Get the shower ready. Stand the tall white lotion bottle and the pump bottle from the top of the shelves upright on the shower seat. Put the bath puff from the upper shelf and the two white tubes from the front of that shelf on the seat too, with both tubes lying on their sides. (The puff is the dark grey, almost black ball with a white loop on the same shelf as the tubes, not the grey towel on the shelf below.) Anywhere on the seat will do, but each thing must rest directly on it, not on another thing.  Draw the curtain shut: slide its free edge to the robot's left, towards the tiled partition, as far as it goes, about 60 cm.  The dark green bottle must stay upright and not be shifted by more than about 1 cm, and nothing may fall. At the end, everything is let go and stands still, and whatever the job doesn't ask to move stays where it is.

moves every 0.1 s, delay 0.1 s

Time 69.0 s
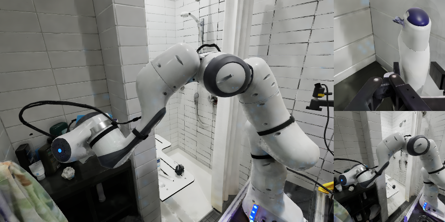C520 R433591428509537593600499490049e534513368

R496506517
R494505515
R494504511499497501500
R494503507499497501500
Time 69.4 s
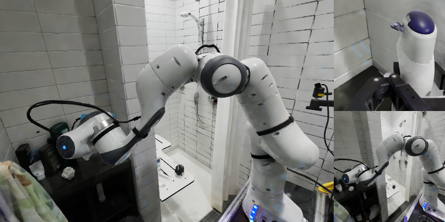C520 R434593433511537592599499488049e533514370

R493502504499497501460
R493501502500497501460
R493501502500497501460
R494501502500497501463
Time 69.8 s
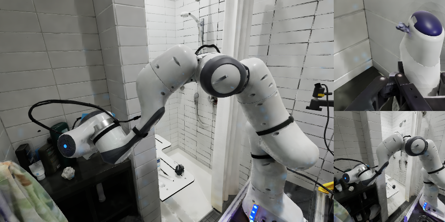C520 R434593434511537592599499488034e533514370

R494497497500497500469
R494492493500497500471
R493488477500496500471
R492485460500495500471
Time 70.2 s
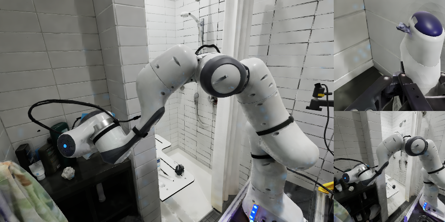C520 R433593433511537592599499488029e533514370

R492484450500494500490
R495483446500495500490
R500483462
R504483479
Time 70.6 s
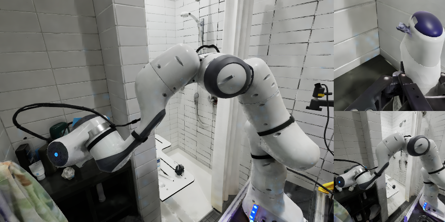C520 R430593420505538592600499495029e534514367

R505483494
R506483501
R506483502
R506483502
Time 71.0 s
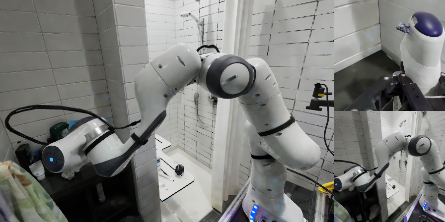C520 R430593416505538592600499496029e534514365

R505485501
R503489500
R502495500
hold
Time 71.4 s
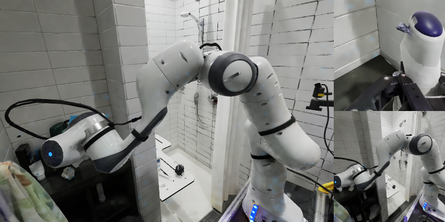C520 R431588417505538592600501494029e535513365

R502503499
R501503499
R501502499
hold
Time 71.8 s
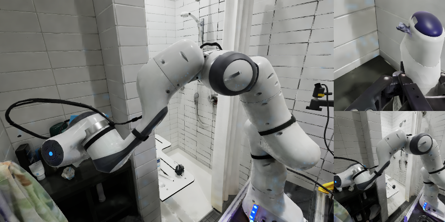C520 R431588417506538593600500494029e536512365

hold
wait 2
R507503490500499500490
R515505481500497500490
R532510470500495501490
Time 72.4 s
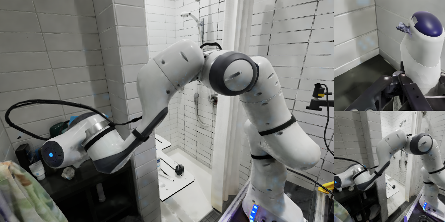C520 R432589416505538593600499495029e536512365

R546513462500494502490
R563517466500493502490
R574520472501492502490
R581523490501492503490
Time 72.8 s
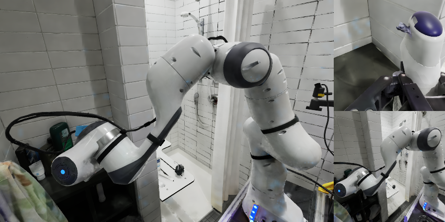C520 R443594405501538593600497500029e543507363

R582526505500492503490
R578527523499492504490
R575527535499493504490
R569527547499494504490
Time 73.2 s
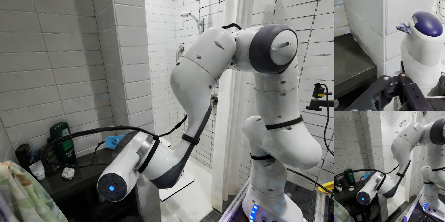C520 R467603405497536593600496504029e555499365

R564528555498495504490
R556528562498495504490
R551527565497496504490
R544526568497497504490
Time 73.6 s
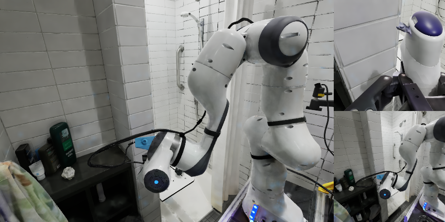C520 R486612421494535593600497508029e564495370

R539526569497498503490
R531526571497498503490
R526526573497498503490
R519528576498498503490
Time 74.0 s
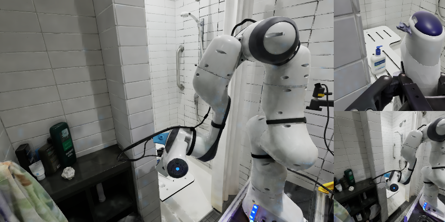C520 R499620442492536593599497510029e566495377

R514530579498499503490
R508533581498500502490
R502535583
R495536586
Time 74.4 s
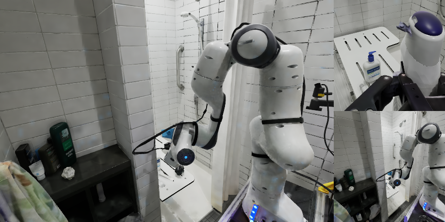C520 R506626465491536593599498511029e562497384

R491537588499499502490
R488539590
R487540590
R486542590
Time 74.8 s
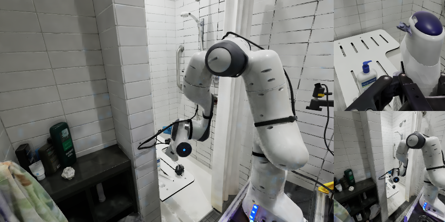C520 R505633489490536593599499511029e550505393

R484543590497499501490
R483545590497498501490
R482546590497498501490
R483550588497497501490
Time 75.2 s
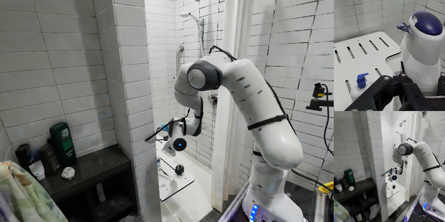C520 R502641513489536593599499512029e539517404

R483553586497497501490
R484561580497496501490
R484568576497496501490
R488578563497495501490e501586554
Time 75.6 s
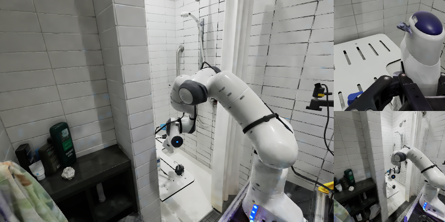C520 R498651536488535593599498514029e534534418

R491584552496494502490e506588550
R496591536496494502490
R500594524496495502490
R500587515496496502490
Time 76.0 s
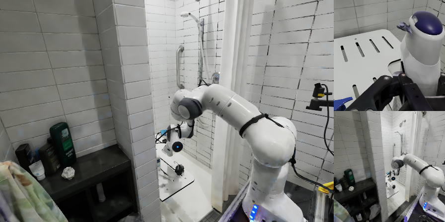C520 R496671550484535592598497518029e534555429

R499579509497496503490
R498564507497497503490
R499553507498498503490
R500542507498499503490
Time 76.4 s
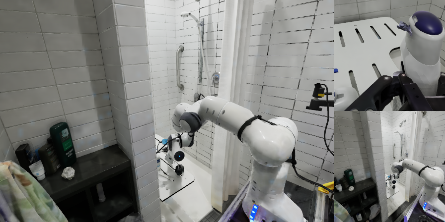C520 R496690551481537591598497521029e535572434

R502536506498500503490
R504531505498500502490
R505528504498500502490
R506523503498501502490
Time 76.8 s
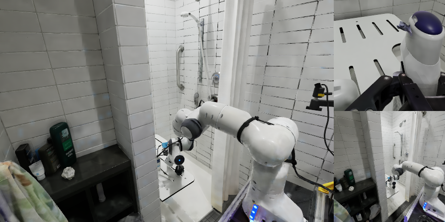C520 R495697552480536591597498523029e536580435

R507519502497501501490
R507516501497501501490
R508515501497501501490
R508515500497501501490
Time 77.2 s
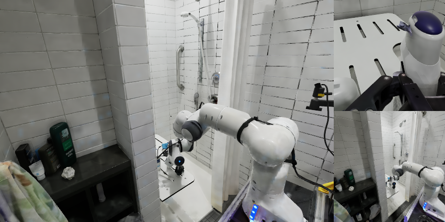C520 R494699553479535591597498523029e537583435

R509516500497501501490
R508515500497501501490
R505511500
R501505500
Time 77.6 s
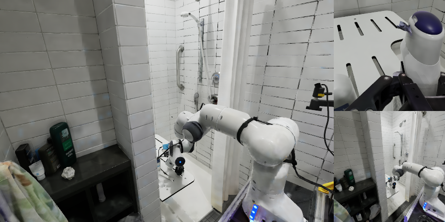C520 R497702553480537591598499522028e538584436

R498501499
R497500498
R498500498
R499500498
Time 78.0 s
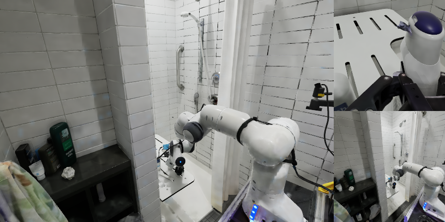C520 R497703553480537591598500522028e539585436

hold
hold
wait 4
R500499499500500500540
R500499499500500500540
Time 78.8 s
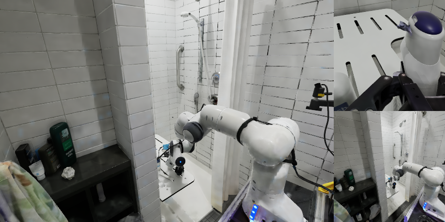C520 R496703553480537590598500522028e539585436

R502498490500500500540
R504497482500500500540
R510493466501501499530
R516488452502502499521
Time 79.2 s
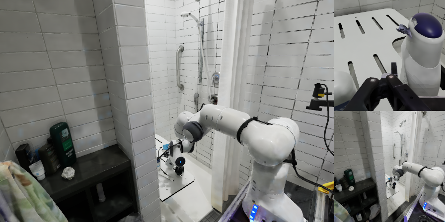C520 R496702551479538590597501522061e538584435

R526480438508508500511
R536473428513513500500
R548469427519521500500
R556469428524526499500
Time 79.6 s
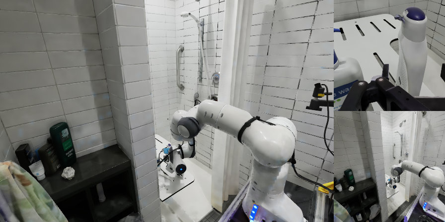C520 R499699538484530594599502516077e530575429

R565467434524531497500
R571467439523534495500
R578463447515537494500
R582459453508538494500
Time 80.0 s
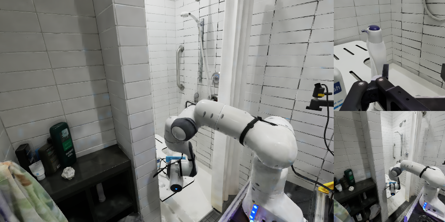C520 R514692518512507599599503488077e522572419

R583454460495536497487
R583448465485534501487
R584442470476530506489
R585440473469527510500
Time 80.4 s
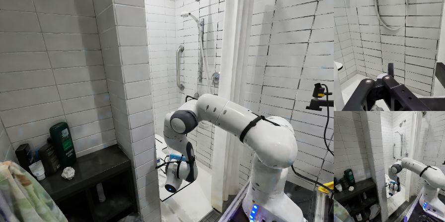C520 R533682508542507590591503458064e524561419

R586436476468522513500
R586434477469517514500
R584432480474510513500
R581431483479503511500
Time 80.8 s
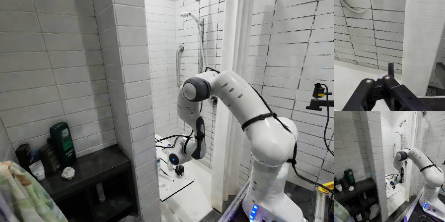C520 R555666506556536575580500440064e542531423

R578432489485496507500
R575433493490492504500
R570436498497488501500
R565439503501486498500
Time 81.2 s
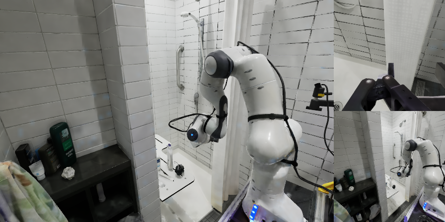C520 R577646508550549572582500443064e564508416

R556446504505486497500
R548453505507486497500
R537463504508488497500
R530471504507490497500
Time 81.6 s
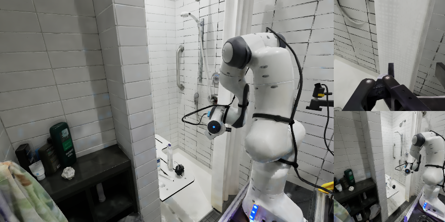C520 R593630513538543582591500458064e578499407

R519481501505495498500
R512488499503498499500
R508493498
R507495498
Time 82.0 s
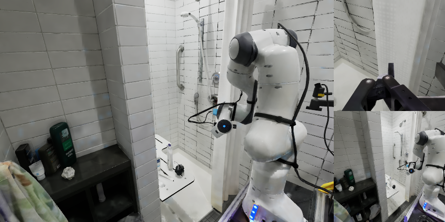C520 R597625514532539586594500465064e583497403

R508496498
R508496498
R508496498
R507496498
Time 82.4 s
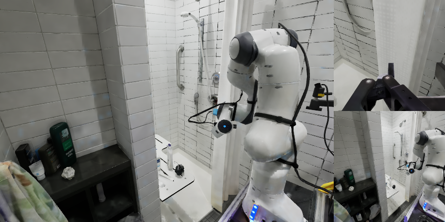C520 R598625514532539586594501465064e583497403

R504497499
R502498500
hold
hold
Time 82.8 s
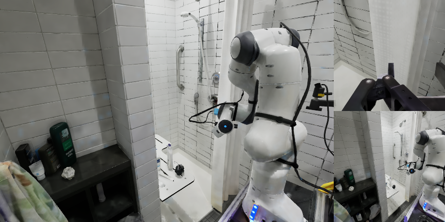C520 R599624513533538586593501464064e584497402

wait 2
R504501509
R507501518
R513501532
R517503543
R517508547
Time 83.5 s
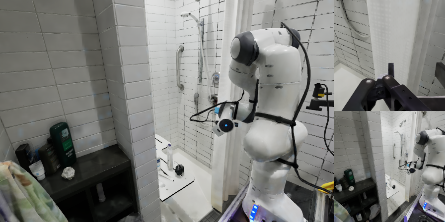C520 R602621517534536587593500464064e584497403

R515513548
R511515543497500502500
R508517538497500502500
R505517532497500502500
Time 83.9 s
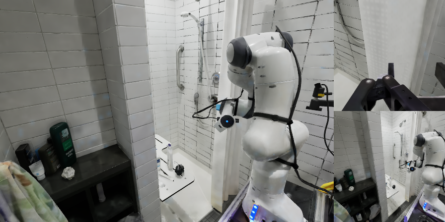C520 R607620528534534587593499464064e583500410

R503516528497500503500
R500515520497500503500
R499514514497500503500
R497513509497500503460
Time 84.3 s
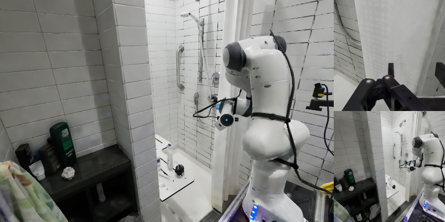C520 R609621534535534587593498463064e581503414

R497512507497500503460
R495511507497500503460
R493509507498500503460
R490507507499500502460
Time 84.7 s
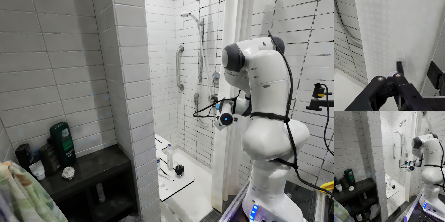C520 R609622535534536587593499464036e580504416

R486506507499500501469
R481506508499500501479
R483506508499502501485
R491505499499503500493
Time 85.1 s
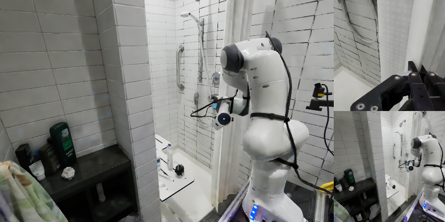C520 R602622537531537588594500467005e579504416

R490505491
R479504476499501499500
R467504464
R451503447499498499497
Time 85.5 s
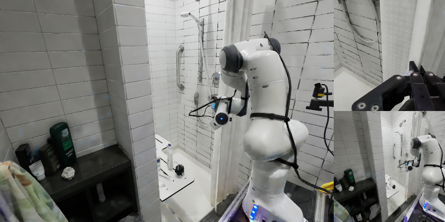C520 R600622537532537587594501466003e578504415

R441502434499496499497
R436502425499495499497
R435501421499495499497
R436501421499494499497
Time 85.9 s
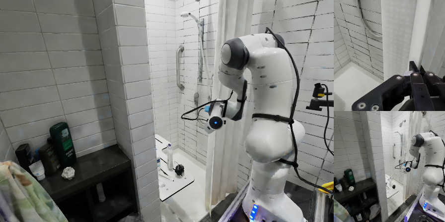C520 R583622524527537589595502470003e577500407

R437501422499494498497
R438501424499493498497
R439501425499493498497
R439501427499491498497
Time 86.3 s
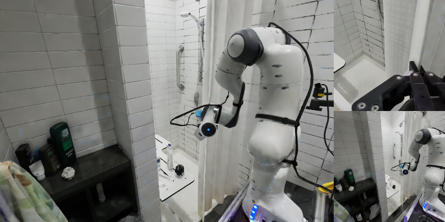C520 R562622506520537591598502478003e577496397

R440501429499491498497
R441501430499490497497
R441501432500489497497
R441501433500488497497
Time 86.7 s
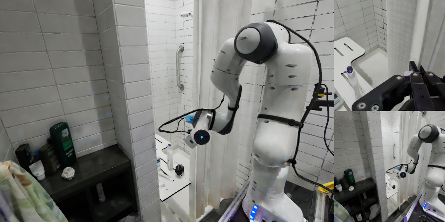C520 R541622488509538592599503489003e577494390

R442501434500487497497
R442501435500487497497
R443501436500487496497
R442501438501487496497
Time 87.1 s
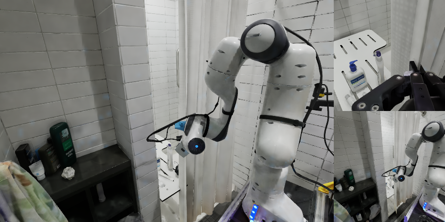C520 R521622471495538592600503504003e574493385

R441501439501487496497
R443501445501488496497
R444501451502490497497
R452501460502492497497
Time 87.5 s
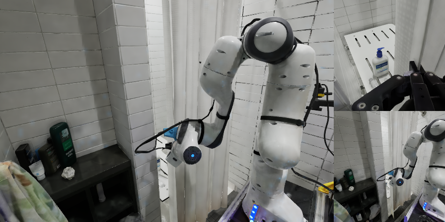C520 R502622453482539590598503519003e571494381

R459501467502494497497
R468501475502496497497
R475501480503497497497
R481501484503498497497
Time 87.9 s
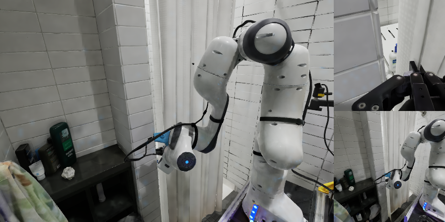C520 R490622444474539588596503527003e567495380

R485501486503499497497
R492501489502500497497
R494501490502500497497
R495501490502499497497
